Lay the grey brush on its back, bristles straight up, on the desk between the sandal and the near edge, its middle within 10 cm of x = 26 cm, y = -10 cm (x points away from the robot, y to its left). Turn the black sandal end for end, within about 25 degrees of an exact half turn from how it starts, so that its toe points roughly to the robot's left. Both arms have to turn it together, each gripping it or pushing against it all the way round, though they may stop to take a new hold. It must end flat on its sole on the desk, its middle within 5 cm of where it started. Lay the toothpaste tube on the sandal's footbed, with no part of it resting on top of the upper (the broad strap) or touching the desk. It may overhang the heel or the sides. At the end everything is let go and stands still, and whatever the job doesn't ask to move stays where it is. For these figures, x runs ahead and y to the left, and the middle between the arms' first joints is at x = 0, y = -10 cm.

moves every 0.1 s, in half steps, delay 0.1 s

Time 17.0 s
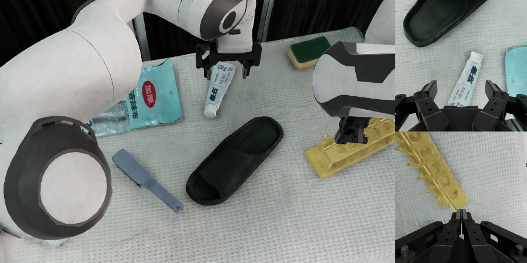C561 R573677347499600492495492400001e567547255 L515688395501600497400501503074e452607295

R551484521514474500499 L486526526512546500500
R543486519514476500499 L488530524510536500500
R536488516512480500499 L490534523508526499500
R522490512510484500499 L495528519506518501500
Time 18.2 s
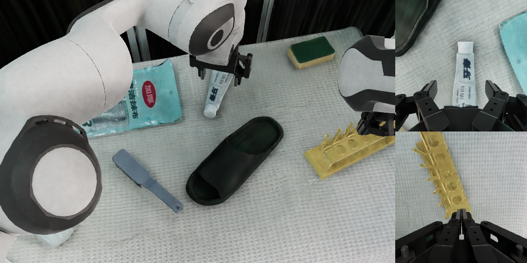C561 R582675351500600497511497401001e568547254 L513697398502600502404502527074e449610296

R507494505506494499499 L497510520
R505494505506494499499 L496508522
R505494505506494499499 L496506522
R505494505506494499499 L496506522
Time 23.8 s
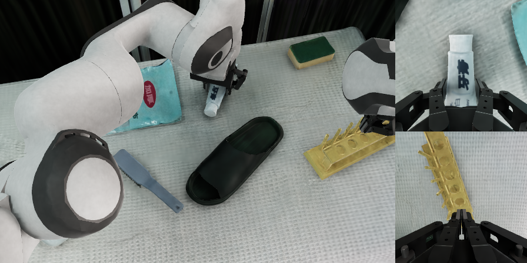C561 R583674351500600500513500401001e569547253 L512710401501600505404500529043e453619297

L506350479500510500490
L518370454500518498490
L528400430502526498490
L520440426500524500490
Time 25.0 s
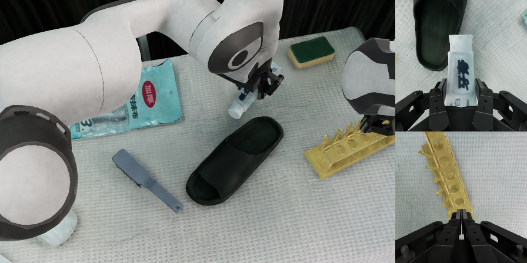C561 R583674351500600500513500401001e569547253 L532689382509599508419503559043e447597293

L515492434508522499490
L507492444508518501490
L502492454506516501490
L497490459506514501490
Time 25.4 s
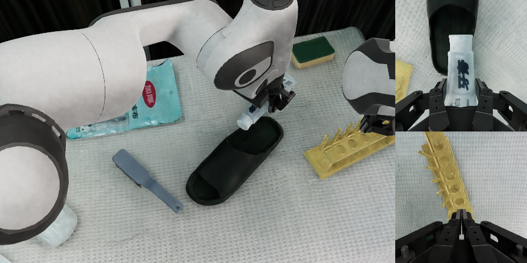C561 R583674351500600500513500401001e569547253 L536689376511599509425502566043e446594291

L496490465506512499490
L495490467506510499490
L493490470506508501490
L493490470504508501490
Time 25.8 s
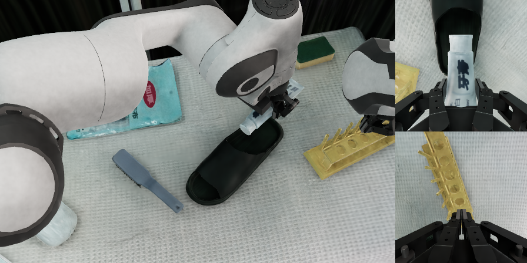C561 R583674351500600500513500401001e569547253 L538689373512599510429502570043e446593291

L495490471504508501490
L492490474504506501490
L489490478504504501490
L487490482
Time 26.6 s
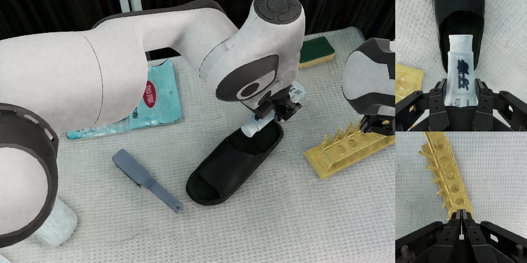C561 R583674351500600500513500401001e569547253 L539688371513599511431501572042e445591290

L496502485
L502506490
L505504495
L504502501
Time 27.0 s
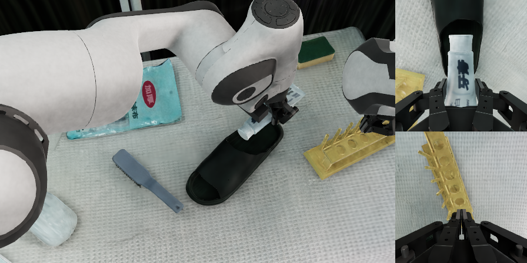C561 R583674351500600500513500401001e569547253 L537688368512599511432500573042e443588289

L503502505
L503500505
L503500505
L503500505
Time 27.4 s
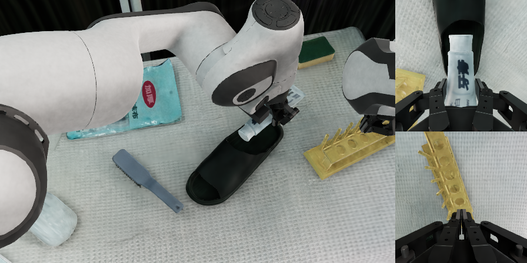C561 R583674351500600500513500401001e569547253 L537688368512599511431500573042e443588289

L501500504
L501500504
L501500504
L501500504
L502502502
L502502502
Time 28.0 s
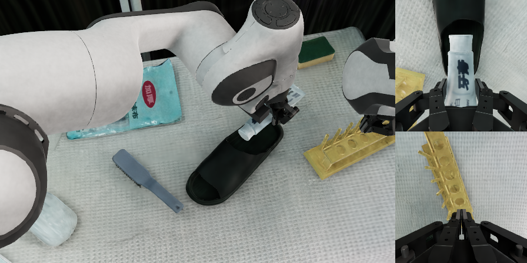C561 R583674351500600500513500401001e569547253 L537688369512599511431500572042e443589289

hold
L502502500
L502526500500500498490
L504550501
L504566499
L505570497501500496490
L505564497
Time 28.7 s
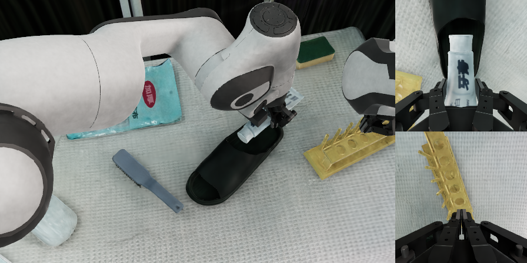C561 R583674351500600500513500401001e569547253 L537694369512599512431500573042e444591290

L504542499
L502532500
L502524502
L502522502504498499490
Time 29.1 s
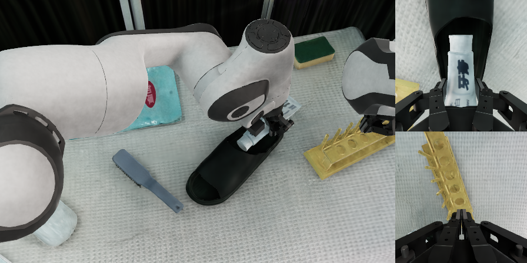C561 R583674351500600500513500401001e569547253 L538700368514598511431501573042e444594292

L502522502
L502524500
L502526498
L500526498
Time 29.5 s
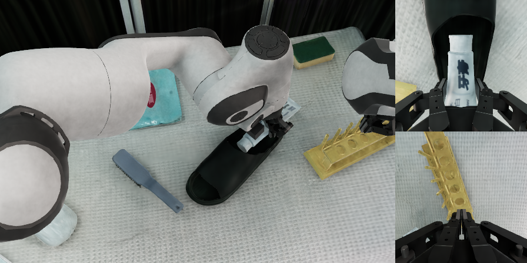C561 R583674351500600500513500401001e569547253 L538702369514598513431500573042e445595292

L500520500
L500512500
L500508502
L502504502
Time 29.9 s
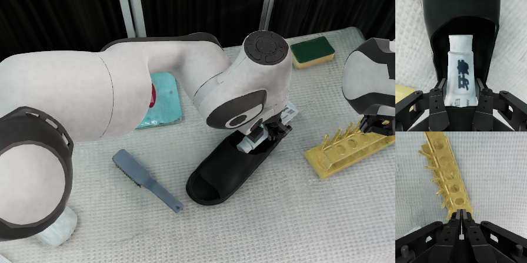C561 R583674351500600500513500401001e569547253 L538705368514598513431500573042e445596292

L500504502
L500504502
L500504502
hold
hold
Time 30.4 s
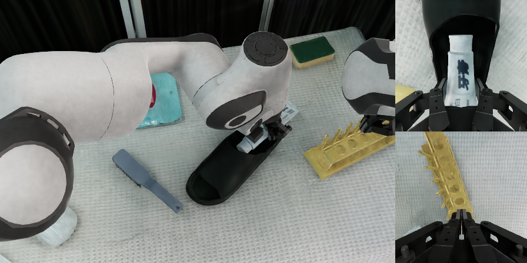C561 R583674351500600500513500401001e569547253 L538705369514598513431500572042e445596293

hold
hold
hold
L500500500500500500514
L500500500500500500513
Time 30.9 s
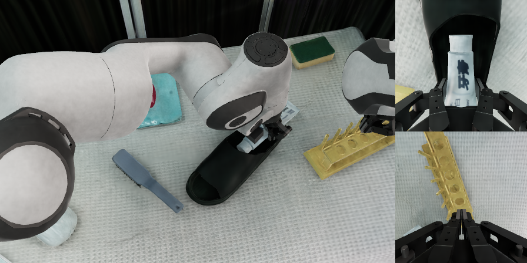C561 R583674351500600500513500401001e569547253 L538705369514598513431500572042e446596293

L500494500500500500513
L500490500500500500506
L498470500
L498450498
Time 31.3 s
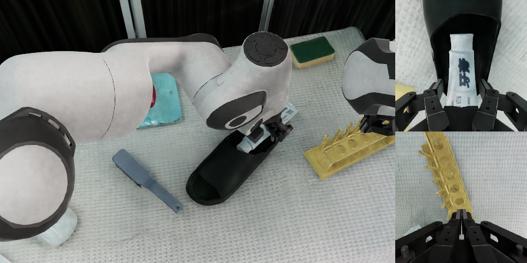C561 R583674351500600500513500401001e569547253 L538705369514598514431500572055e446596292

L491426492498496502500
L482410485496492501500
L461416469491480503500
L442430456489470504500
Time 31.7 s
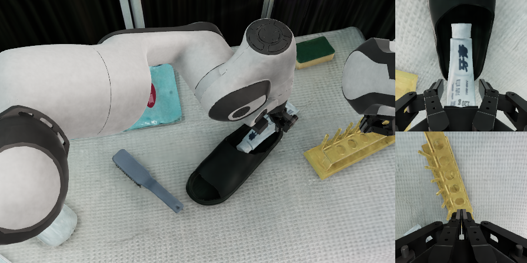C561 R583674351500600500513500401001e569547253 L539694371516597516428500569055e445591290

L425458439487458506500
L416478429485452506500
L411492424485448506500
L409496424485446504500
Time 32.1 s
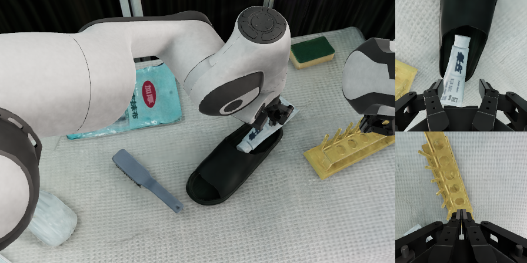C561 R583674351500600500513500401001e569547253 L532690368513598515416502554055e442584286

L411496426488444502500
L411496428489444502500
L410496430489444502500
L410494430489444502500
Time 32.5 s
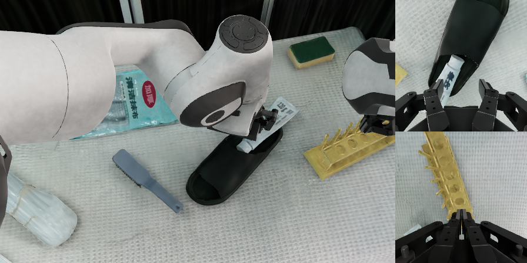C561 R583674351500600500513500401001e569547253 L522690361509599513404505528055e438577281

L410494430489444502500
L410494430489444502500
L412494431489442504500
L412494431489442504500
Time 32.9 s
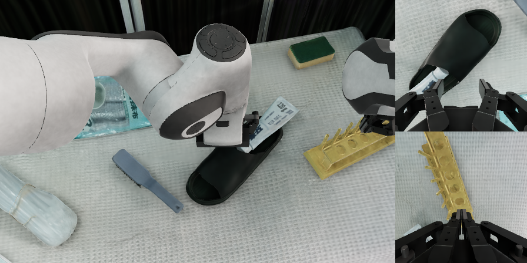C561 R583674351500600500513500401001e569547253 L512690354506599510400506500055e436570275

L414494431491442503500
L414494431491444503500
L414496431491444503500
L414498431491442503500
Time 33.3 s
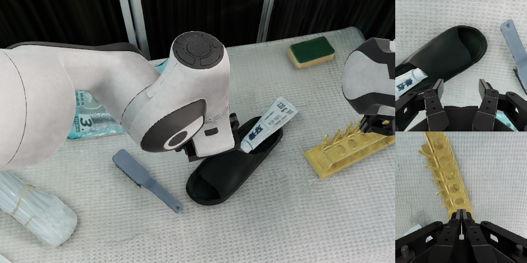C561 R583674351500600500513500401001e569547253 L502689348503600507404505471055e435563268

L414498431491442503500
L414498429491442503500
L420502434491448503500
L427506439491456503500
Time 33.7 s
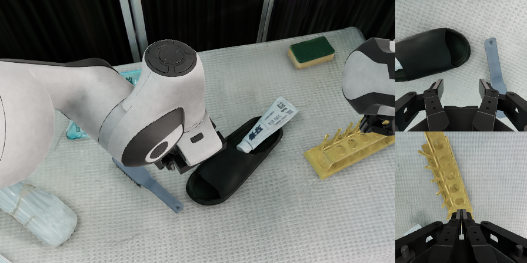C561 R583674351500600500513500401001e569547253 L491689341502600504417504445055e435558262

L438510445493464503500
L451516451496472501500
L462518457496480501500
L470518463496484501500
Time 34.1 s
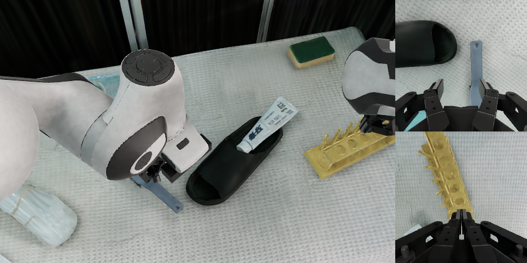C561 R583674351500600500513500401001e569547253 L483691336500600502428502431055e435556257

L473518467496488501500
L477514470496490499500
L478516472498492500500
L480518472498494500500
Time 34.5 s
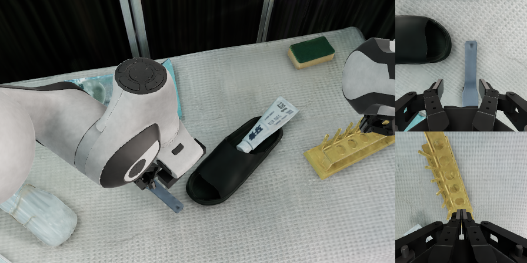C561 R583674351500600500513500401001e569547253 L481693335500600501431501428055e435556257

L482518473
L486514475
L489510478
L491508480
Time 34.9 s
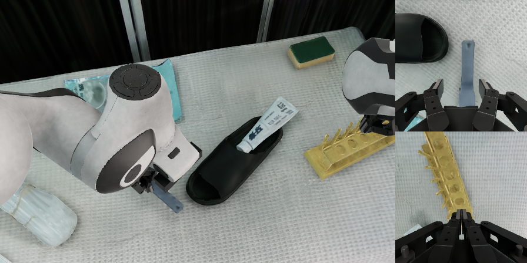C561 R583674351500600500513500401001e569547253 L480694334501600501432502426055e435556257

L491506482
L490506484
L494502489
L495498493
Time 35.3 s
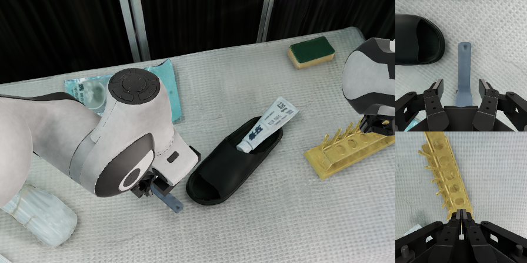C561 R583674351500600500513500401001e569547253 L479696332501600500433501426055e435556257

L498496498
L498496500
hold
hold
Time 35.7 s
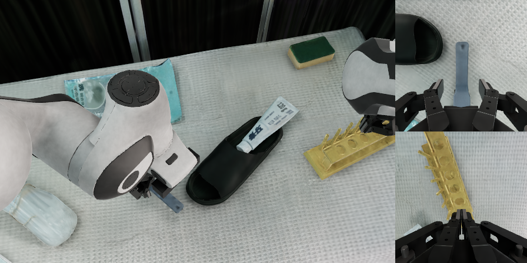C561 R583674351500600500513500401001e569547253 L478695331500600501433500426055e435555256

hold
hold
hold
L502520500
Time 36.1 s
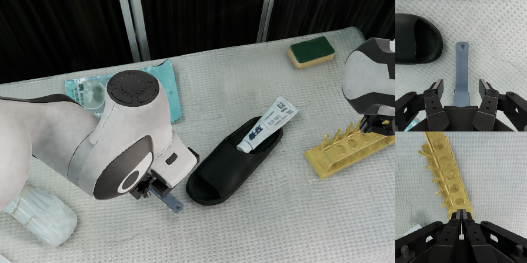C561 R583674351500600500513500401001e569547253 L478695331500600501433501426055e435555256

L502536500
L502548500
L506544501
L508544503
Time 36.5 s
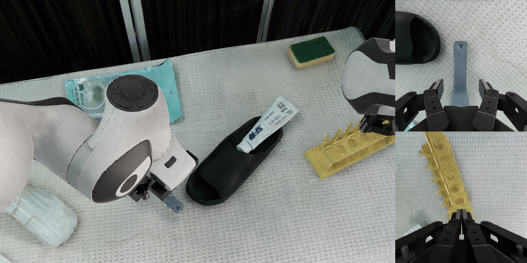C561 R583674351500600500513500401001e569547253 L478698331500600501433500426055e435556257

L507540505
L507538507
L509536510
L509534510
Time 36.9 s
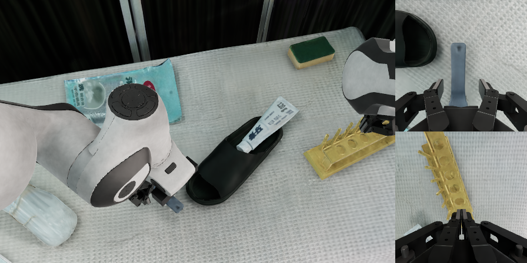C561 R583674351500600500513500401001e569547253 L478702330500600500433500426055e435558260

L508532512
L508532513
L508528515
L508522515
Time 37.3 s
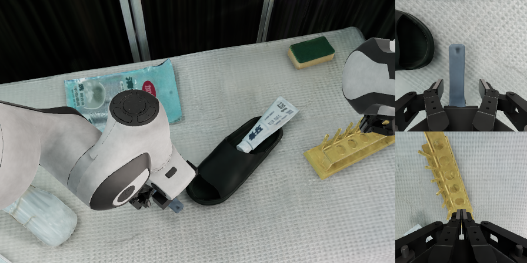C561 R583674351500600500513500401001e569547253 L478705329500600500433500426055e435559262

L508518515
L508514515
L508514515
L508514513
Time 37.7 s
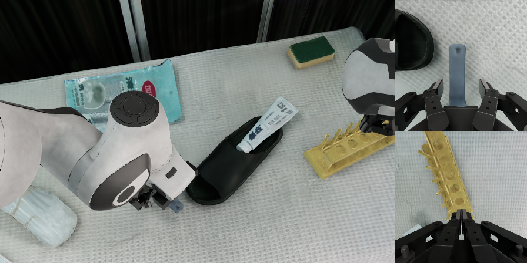C561 R583674351500600500513500401001e569547253 L478706330500600500433500426055e434560264

L506512511
L505510507
L501506504
hold
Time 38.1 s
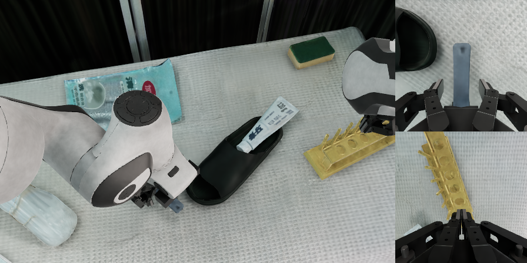C561 R583674351500600500513500401001e569547253 L479708331501600500433501426055e434561266

hold
L498496500
L498496498
L498496498
L498496498
L498496498
L498496498
L498496498
L498496498
R496500499500498502540 L498496498500500502460
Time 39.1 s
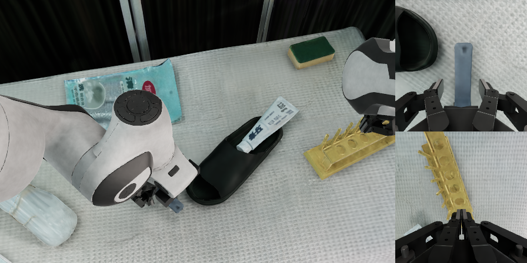C561 R583674351500600500513500401001e569547253 L479708332501600500433501426055e434562266

R492498501499498506540 L498496498500500502460
R482498501500496514540 L496498497500500502460
R473496502501494520540 L496498497500500502460
R463494504501490529540 L496500497498500502467
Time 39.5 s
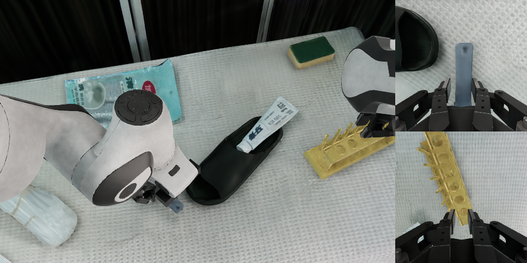C561 R581674351496600500513500401029e569547253 L479708332501600500433501426024e434562266

R459492505501488533540 L496500497498500502476
R454490507502486537540 L498488498500500500477
R454490509502486537534 L498478498500500500477
R456492511502486535525 L500450498499500496490
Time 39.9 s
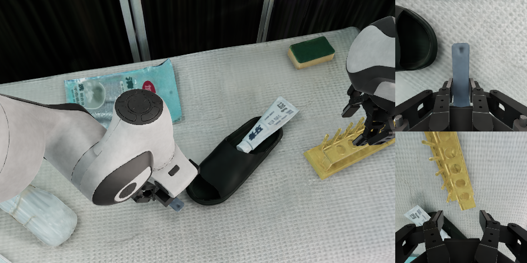C561 R575674350480598499517502401059e569547253 L478707332500600500433500426023e434561265

R457494513502486535517 L503426496499498492490
R463498514501486531508 L501406496499498484490
R467500515501488529500 L497398495500498478490
R477504516502490523500 L491412492499500480490
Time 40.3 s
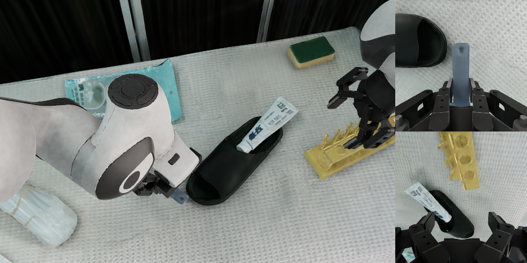C561 R567671350462592498521507403080e569547254 L481697332505600499435503424023e434557259

R475506516502490523500 L491414492501498472490
R473506516502488525500 L495412493500496464490
R481508517501490520500 L495434495501498470490
R481508517503490521500 L492442499502498466490
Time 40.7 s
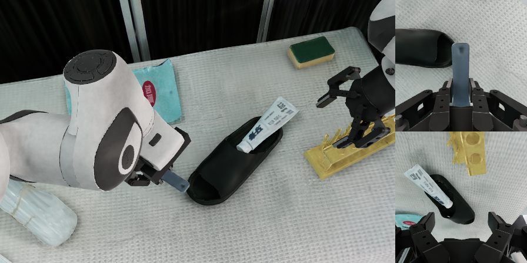C561 R561670350449586496524510404079e567548258 L482684332522598499439512421023e435551248

R477508518502490525500 L500444500501496460490
R473506518503490531500 L506450503502494452490
R471508517503490533500 L505454507502492450490
R473510518503490533500 L508456512505492448490
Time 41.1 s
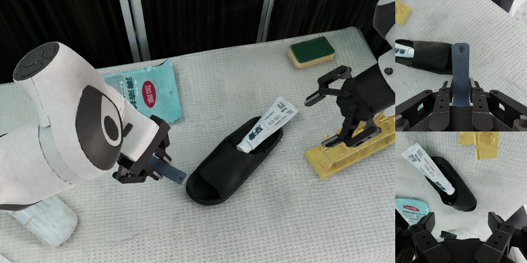C561 R554669350436576493527514405079e564549263 L482675331544590498448524418023e439548240

R470512519503488533500 L512458514503492444490
R468512519503488533500 L513458516506492442490
R466514521503488533500 L513456520506490442490
R466516521503490533500 L513454522506490440490
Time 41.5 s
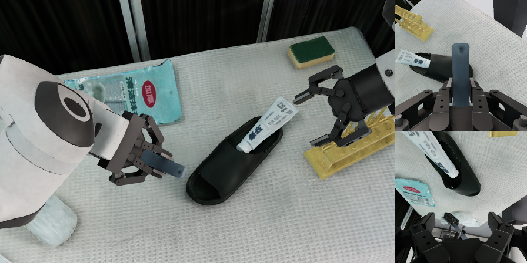C561 R548667350423563489529519406079e561552270 L484670331565576500461534415023e439548239

R464516520503490533500 L513456522504488438490
R464516520504490535500 L514456525505488436490
R464516520504490535500 L514456525505486434490
R462518520504490537500 L514456527505486434490
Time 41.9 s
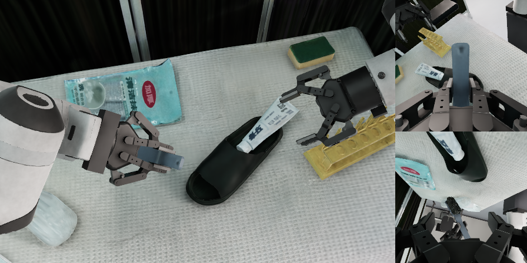C561 R540666350414549484530524408079e559556278 L486665331583556504476541412023e432549241

R460518520504490537500 L512456526505486434490
R445518515504490539500 L510458526505484434490
R429518513503490541500 L508456526507484434490
R441520513503494531500 L504464525507486448490
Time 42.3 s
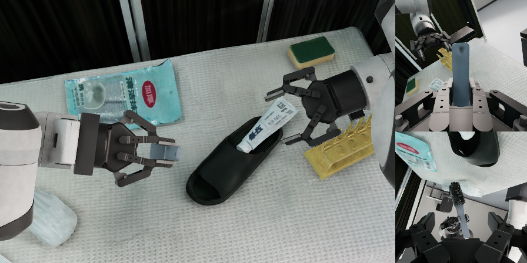C561 R533665350408534480531529409079e557560285 L488661332593535507490544411023e423552245

R438520510503494529500 L502468525506486452490
R432516507503494531500 L502468525508486455490
R422512503504494535500 L502466525508484455490
R444516507504498527500 L498472524508486465490
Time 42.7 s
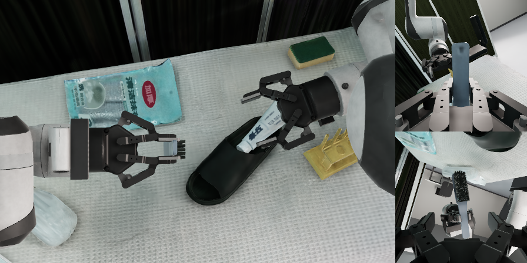C561 R521664348405520475531533411079e555564290 L490657332598516511503543410023e413556249

R442518505504498523500 L496472524506486463490
R439518504504500523500 L496470524507484461490
R435514503504500523500 L496470526507484459490
R431516501503500521500 L494472525506484463490
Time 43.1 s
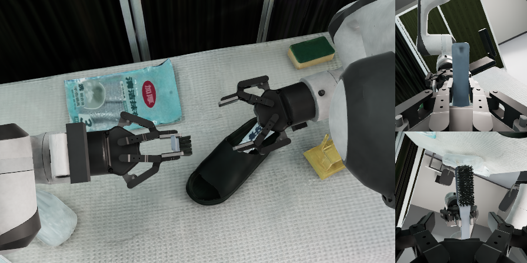C561 R509664346405508471530537412079e553567293 L491654333599500514513541410023e405561252

R437518500502502514500 L492476523506486466490
R445518501502504511500 L492478525507486471490
R463518504503504509500 L490480525508486477490
R467520503503506505500 L488484526507486481490
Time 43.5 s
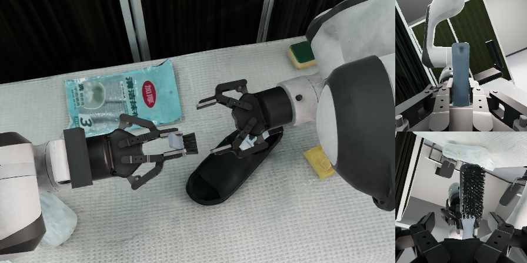C561 R501664345405503469530538412079e551568294 L492652332598490516518539410023e401564254

R471522501503506505500 L488486526507488485490
R471524501504508503500 L486486524508488487490
R473526502504508501500 L486486524508488489490
R475526502504508501500 L486486524508488489490
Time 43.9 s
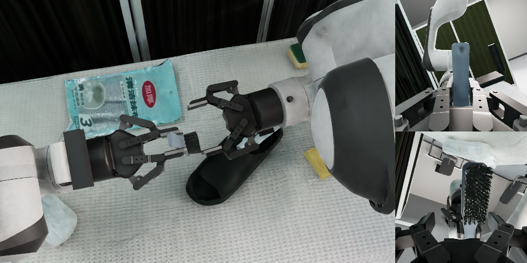C561 R497663344405501468529539413079e550568293 L492652333598487517521538410023e399566254

R481526505504508499500 L489490520506492491490
R481526505504508499500 L492494513505494495490
R479526505504508499500 L497496508
R479524505504508499500
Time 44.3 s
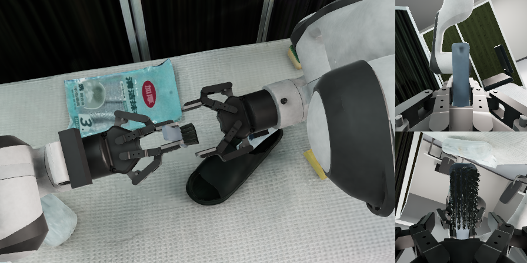C561 R494663343405500468529539413079e549568293 L490650335596483521526540412023e396568255

R485524506504508499500
R489524506504510499500
R493524507504510499500
R495522507504510499500
